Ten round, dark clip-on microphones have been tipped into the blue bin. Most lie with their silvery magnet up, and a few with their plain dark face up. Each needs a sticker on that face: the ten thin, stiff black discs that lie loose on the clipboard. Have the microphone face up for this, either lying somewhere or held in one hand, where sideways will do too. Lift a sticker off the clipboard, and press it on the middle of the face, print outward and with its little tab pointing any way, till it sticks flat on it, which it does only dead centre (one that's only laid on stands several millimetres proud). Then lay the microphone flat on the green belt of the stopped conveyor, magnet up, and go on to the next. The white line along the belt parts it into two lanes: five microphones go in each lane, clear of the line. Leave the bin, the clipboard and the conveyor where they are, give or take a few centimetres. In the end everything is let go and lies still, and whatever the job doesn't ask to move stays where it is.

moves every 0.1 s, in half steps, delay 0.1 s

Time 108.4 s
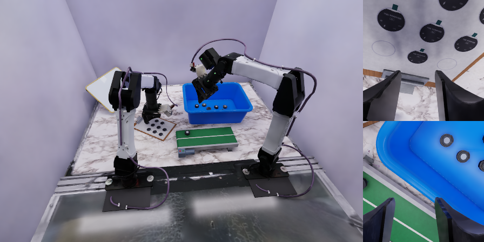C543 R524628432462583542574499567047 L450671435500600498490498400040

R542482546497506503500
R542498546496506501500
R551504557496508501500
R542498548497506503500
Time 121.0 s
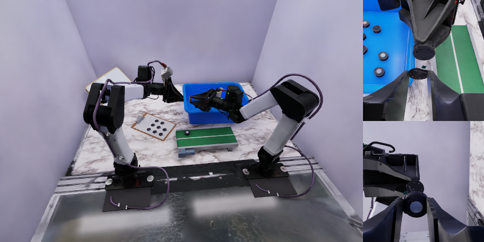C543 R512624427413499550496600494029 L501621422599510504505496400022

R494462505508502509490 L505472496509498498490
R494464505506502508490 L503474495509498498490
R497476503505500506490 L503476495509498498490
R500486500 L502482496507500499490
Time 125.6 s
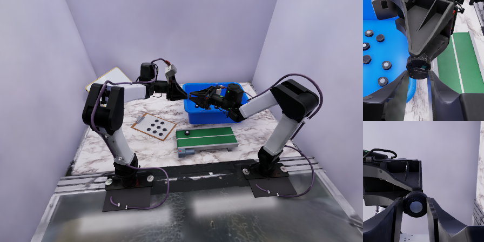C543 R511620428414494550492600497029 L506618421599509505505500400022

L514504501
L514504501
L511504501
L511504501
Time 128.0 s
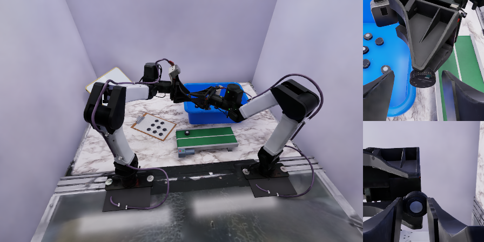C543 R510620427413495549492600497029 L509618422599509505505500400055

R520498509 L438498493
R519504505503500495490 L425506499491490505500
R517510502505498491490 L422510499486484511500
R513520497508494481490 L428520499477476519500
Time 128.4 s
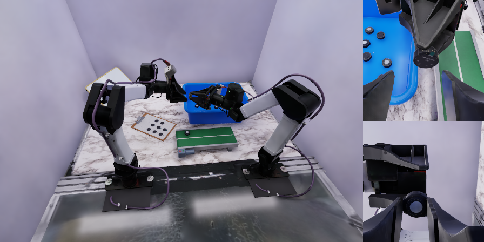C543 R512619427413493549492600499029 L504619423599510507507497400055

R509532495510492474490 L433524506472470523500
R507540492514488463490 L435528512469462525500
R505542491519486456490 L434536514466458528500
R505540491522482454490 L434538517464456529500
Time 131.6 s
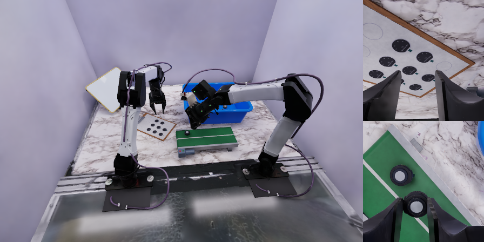C543 R510653407449580532557504582029 L467665444504600505598495518039

R517556505498502488490 L457516486488486507500
R514546504497502490490 L460514486489488506500
R514542504498504491490 L460516486492490506500
R514540504497504490490 L462518487492490506500
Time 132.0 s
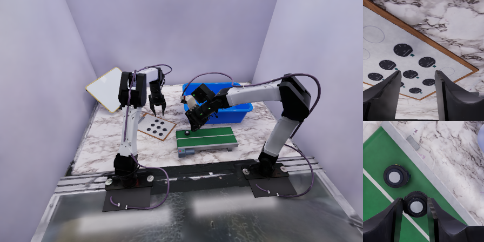C543 R511656407450580532557503582029 L467667444502600502598497520039

R515542503497504490490 L462522487492492506500
R517544502497504490490 L462524485491492505500
R517540502497504490490 L462522482491492505500
R517538502496504488490 L462518482491492505500
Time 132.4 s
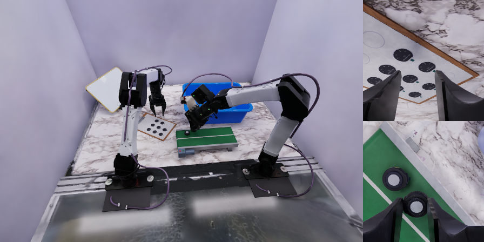C543 R510658407449580532557502582029 L466669444502600503598498521039

R517534502497504490490 L462512482491492505500
R516532500497504490490 L463508483491492505500
R516530500497504490490 L462508482491492505500
R517532502497504490490 L462508482491492505500
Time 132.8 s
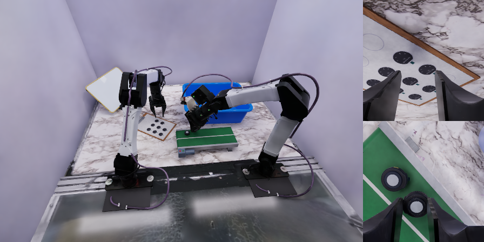C543 R510658408450580533557502582029 L466670444502600503598498521039

R516530500497502490490 L465508482491494505500
R513522500497502493490 L476502486494496502500
R508510501 L490498490
R504500502 L501496492
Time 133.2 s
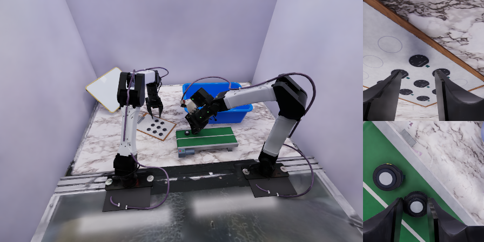C543 R512662407453582532557501582029 L461672443500600500597500525039

L503494495
L503494497
L503494500
L503494500
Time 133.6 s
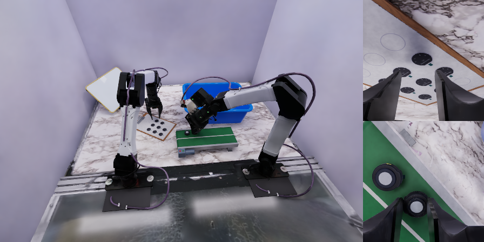C543 R512662407453582532557501582029 L461672442499600498597501525039

L503494503
L503494503
L503496503
L503494503
L503496503
L503496503
L503496503
R502498499500500500519 L503496503
R502498499500500500519 L503496503
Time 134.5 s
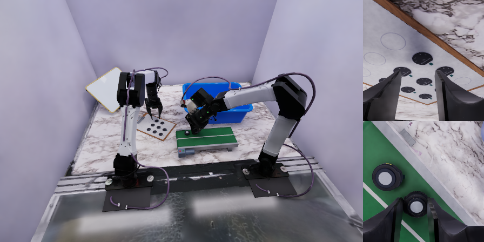C543 R512662407453582532557501582029 L461672442499600498597501525039

R502498499500500500516 L503496503
L503496503
R497496503 L503496503
R497496503 L501496502
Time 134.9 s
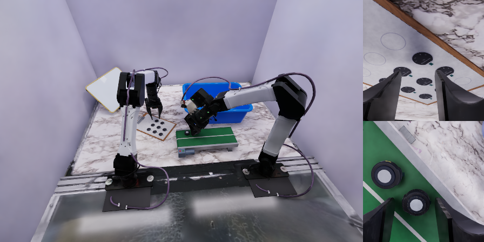C543 R512663407454583531557501582047 L461672442499600498597501525039

R497496503 L501496502
R496482501 L501496502
R496466501 L501496502
R497432503 L501496502
R495398507 L501496502
R499364518504504505500
R510352525503506503500
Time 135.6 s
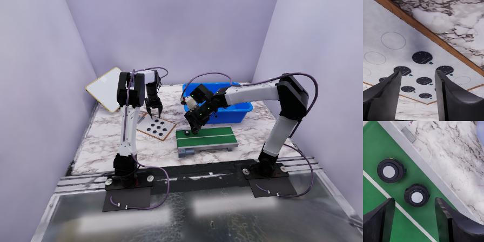C543 R512655407454583531557501582047 L461671442499600499597501525039

R532362543499510498500
R552378558496514495500
R563414562494514492500
R561444559492512491500
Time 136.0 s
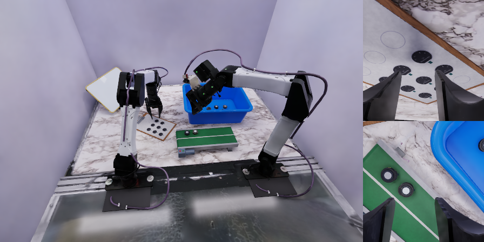C543 R514631417453579539563500578047 L461671442500600499597501525039

R552470555490508490500
R531494534488502492500
R530500543489502493500
R530502550492504496500
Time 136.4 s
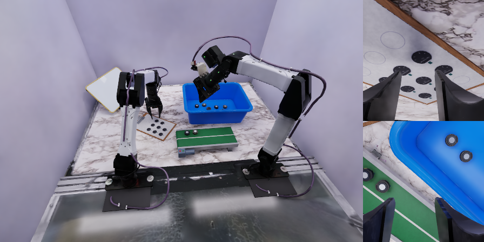C543 R523624426458581541569499573047 L461671442500600499597501525039

R535496569494506499500
R528498557496506501500
R525508557496504501500
R523518556496502501500
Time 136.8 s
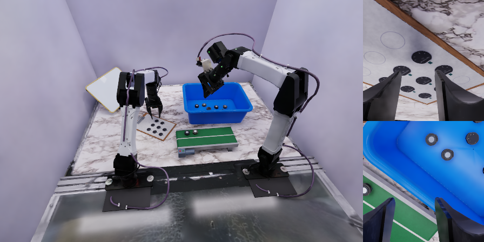C543 R530624436462582542573499568047 L461671442500600499597501525039

R527524571496504501500
R519520559
R519526562500504503500
R516530561502504506500
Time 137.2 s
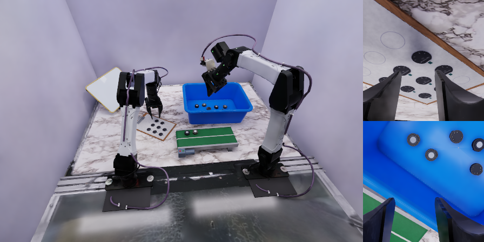C543 R537628445466584541576499564047 L461671442500600499597501525039

R519538575503506507500
R513536564502506506500
R515550563500506503500
R514558558498504504500
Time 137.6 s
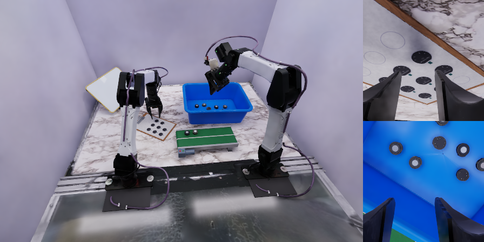C543 R541631452466583545579499561047 L461671442500600499597501525039

R520568566498506504500
R516560554498504504500
R518562557500506503500
R514562558501506504500
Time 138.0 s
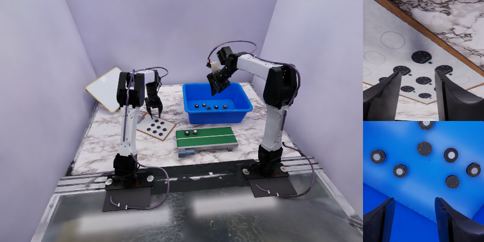C543 R545638460469584545582500558047 L461671442500600499597501525039

R519568567502508506500
R516560554501506504500
R518566555498506504500
R516566554501504504500
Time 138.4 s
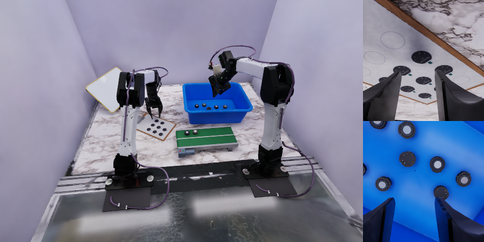C543 R549646467471583547584500554047 L461671442500600499597501525039

R513562554501504504500
R516568551501506504500
R511564542501504504500
R504550533
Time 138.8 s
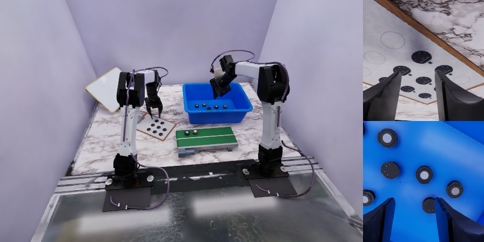C543 R552654473473584547586500550047 L461671442500600499597501525039

R499548524
R497546518
R499548514
R497548513
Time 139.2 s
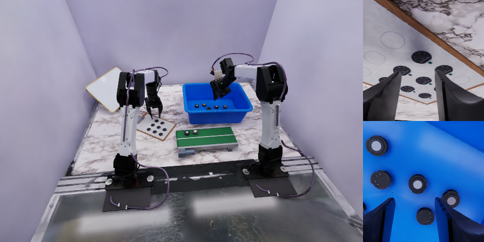C543 R553658476473583549587499550047 L461671442500600499597501525039

R498546510
R498542510
R496540508
R496540508
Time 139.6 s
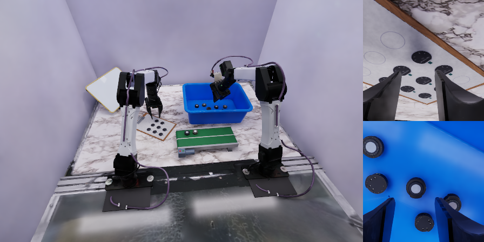C543 R553662476473583549587499550047 L461671442500600499597501525039

R495538507
R497534505
R497528505
R497524505
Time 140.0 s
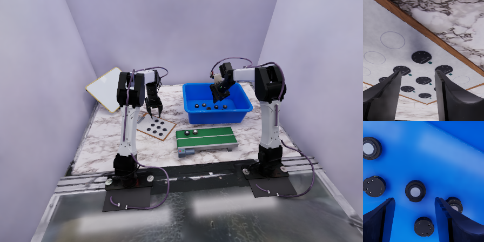C543 R553664476473583549587499550047 L461671442500600499597501525039

R497524505
R497524503
R498522501
R500514500
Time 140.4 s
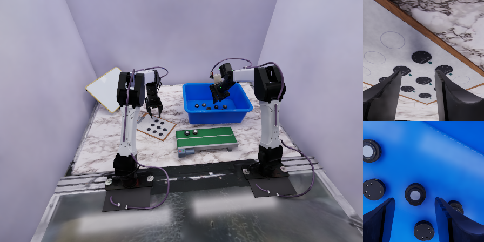C543 R553666477472583548587500550047 L461671442500600499597501525039

R498504501
R497496503
R498496501
hold
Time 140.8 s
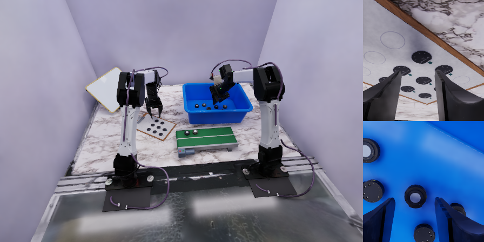C543 R553667477471583548586501550047 L461671442500600499597501525039

hold
R500504500 L500506500500496500500
R499510498 L502510499500492500500
R499518498 L504514499500490500500
R500526497 L504514502500486500500
R499526498 L504518505503486500500
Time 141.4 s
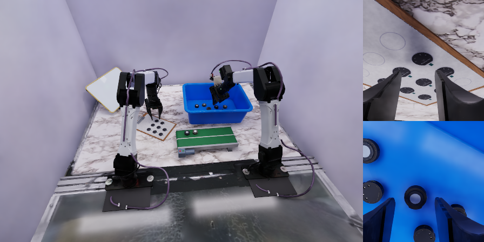C543 R553669477471583548586501550047 L461673441499600498596501527039

R500526500 L505522506503488500500
R498522501 L504524505500490500500
R498518501 L505520506502492499500
R498516501 L503522507
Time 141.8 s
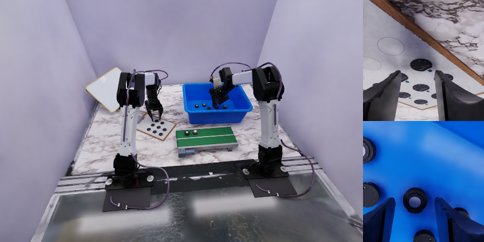C543 R553671477471583548586501550047 L461675441499600498595501531039

R500512500 L503522503
R500512500 L503524503
R499514498 L501524504
R499512498 L503520503
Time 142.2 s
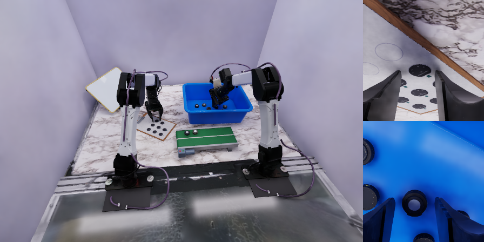C543 R553672477471582548586501550047 L462676441500600499595501532039

R500512497 L501518502
R500508497 L501516502
R499506498 L501516502
R499506498 L501516502
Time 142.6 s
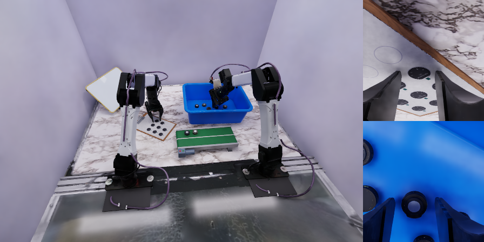C543 R553673477471582548586501550047 L462677442500600500595500533039

R500506497 L501516502
R500506497 L501516502
R500504497 L501514502
L501514502
L501514502
R500502500500502500469 L500514500498500501483
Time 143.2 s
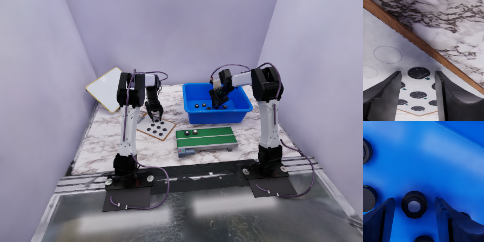C543 R553674477471583548586501550047 L462677442500600500594500533039

R500500500500502500469 L500514500498500501483
R500500500500502500477 L500514500498500501487
R500500500500502500489 L496514498
R501500502500502500489 L496514498
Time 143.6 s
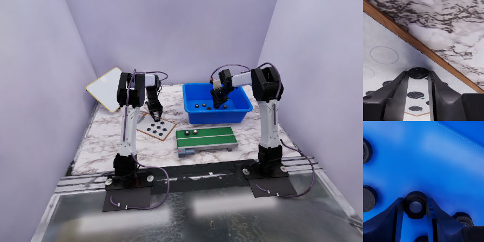C543 R553674477471583548586501550027 L462677442501600500594499534023

R501500502500502500489 L496514498
L496514498497502503489
L496514498497502503489
L496514498497502503491
L496514498497502503491
L496514498497502503491
L496514498
L496514498
L496514498
L496514498
L496514498
L496514498
L496514498
L496514498
L496514498
L496514498
L496514498
L496514498
L496514498
R498488501 L496498498
R498478501 L496482498
R497456497500500503490 L499452496503506500490
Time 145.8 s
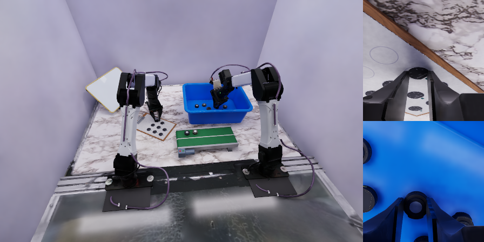C543 R553674477471583548587501550027 L462677442501600500594499534022

R495436494499502506490 L502424493507510497490
R486422483495504517490 L510406490518520491490
R476410470494504528490 L514388486529530485490
R466402458492506538490 L520378484539538479490
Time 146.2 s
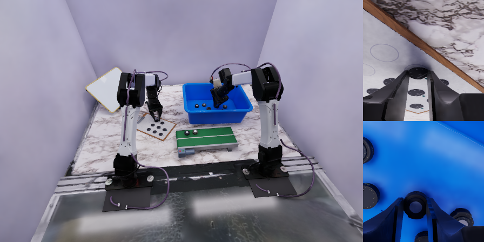C543 R553672476471584546587504548027 L463675441502600499595498532022

R459394456492506545490 L526380487547544475490
R460402450492508548490 L528394493548546474490
R462418443488508548490 L530408496548546474490
R464434436485506548490 L532418495548546474490
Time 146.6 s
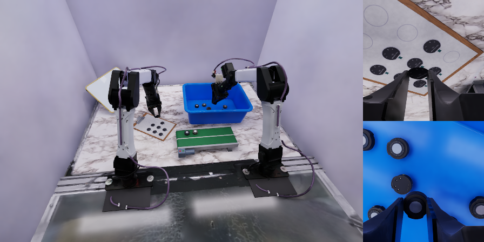C543 R548661472459579545587520544027 L465663437513598514598485515022

R461434442486506550490 L532418495548546474490
R459430446489506550490 L533414496551548471490
R457422450492506550490 L533410499554548472490
R455418451493506552490 L533410499554548472490
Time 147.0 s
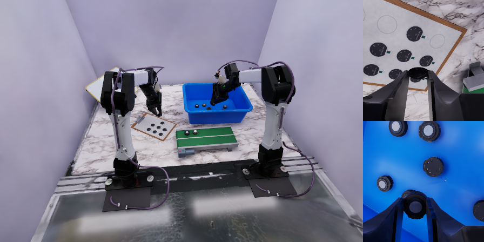C543 R543656463445573540583543536027 L469657434530592526595471491022

R457418453493506552490 L530412499554546472490
R457422453493506552490 L530412499554546472490
R458424454493506552490 L527414496554546472490
R459424453493506552490 L526414494556546470490
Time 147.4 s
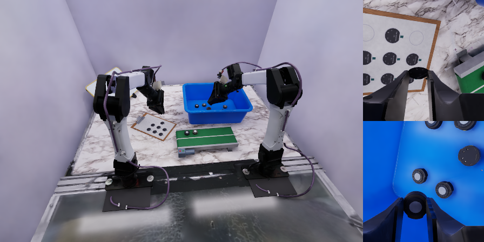C543 R539651457435565540576559529027 L473651432544584533589464472022

R457422453494506553490 L528414493556546470490
R457418453496506552490 L529412492556546470490
R455416451496504552490 L532412492556546470490
R458416454496504552490 L531410490557546469490
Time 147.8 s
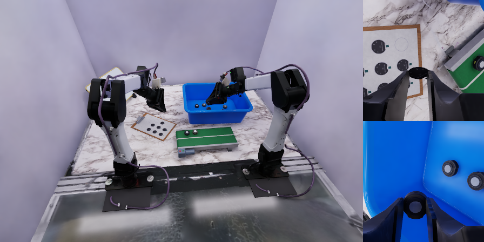C543 R536646452426553541564575519027 L476646430560571536577460451022

R454416452497502551490 L530412486557546469490
R451420449497502551490 L529410485557546469490
R453418448497502551490 L530410483559548471490
R456416448497504551490 L530408480560548469490
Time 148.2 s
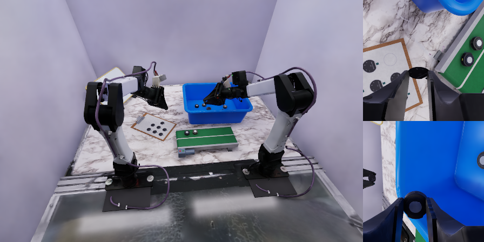C543 R530640445418538543546588510027 L480639428576554535560461430022

R460414450499504552490 L531410478560548469490
R461414452499504552490 L528410475559546468490
R462416453499504552490 L528410475559546468490
R464416455499506550490 L529410472559546468490
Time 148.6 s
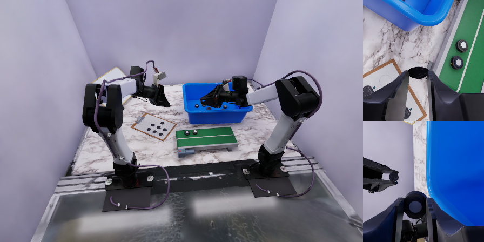C543 R526635439414525544529596503027 L484634426587540529543467416022

R465416456499508550490 L532412469557546469490
R469416461501510546490 L533414468556544470490
R471420464502510544490 L533418468554540472490
R477426472505510537490 L533426471550536475490
